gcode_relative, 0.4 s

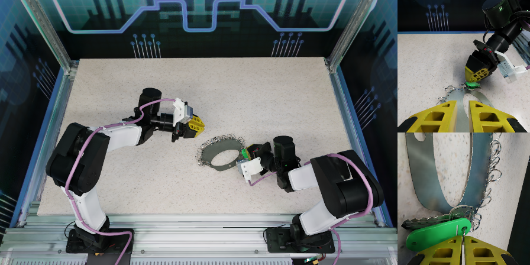R 304 -176 31, 65 50 -57, 50 29 82, 3. L 321 -5 162, -1 -97 -24, -100 2 0, 12. Camera -159 -2 953, 50 1 -86, 0 -100 -1

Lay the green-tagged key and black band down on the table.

T1 G91 G1 X1.2 Y-0.4 Z-2.7 A0.1 B-0.3 C0.1 S0.0
T2 G91 G1 X0.0 Y0.0 Z0.0 A0.0 B0.0 C0.0 S12.7
